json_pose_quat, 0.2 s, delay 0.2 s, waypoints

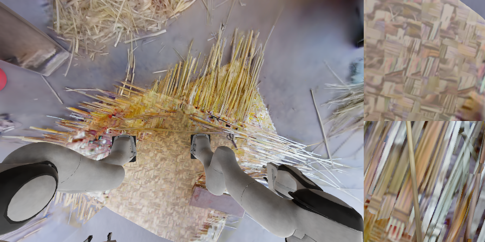R -144 -781 206, -1 0 -100, -100 -9 1, 78. L -324 311 347, 2 0 -100, -1 100 0, 78. Camera 267 -28 908, -1 -14 -99, 0 -99 14
{"right": {"position": [-0.144, -0.781, 0.206], "rotation": [0.004, 0.738, -0.675, -0.002], "gripper": 0.078}, "left": {"position": [-0.324, 0.311, 0.347], "rotation": [0.008, -0.007, 1.000, -0.001], "gripper": 0.078}}

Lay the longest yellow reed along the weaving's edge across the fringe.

{"right": {"position": [-0.134, -0.795, 0.193], "rotation": [0.002, 0.758, -0.652, 0.002]}}
